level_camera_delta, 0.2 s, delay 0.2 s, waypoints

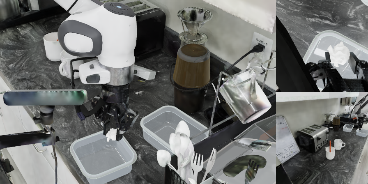R -65 676 730, -6 99 -10, 84 0 -54, 38. Camera 761, 0 59 80, 100 0 0

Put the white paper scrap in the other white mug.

R452468558502471503462
